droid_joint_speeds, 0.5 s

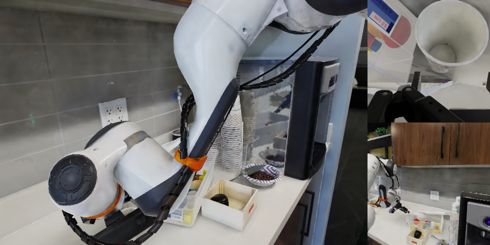R joints 28 41 10 -101 -76 124 104, 622 289 98, 57 -48 -67, 35 88 -34, 78. Camera 113 550 488, 67 -69 -29, -72 -69 -3

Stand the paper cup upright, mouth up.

[0.00, 0.07, -0.06, 0.04, -0.04, 0.06, 0.03, 0.12]
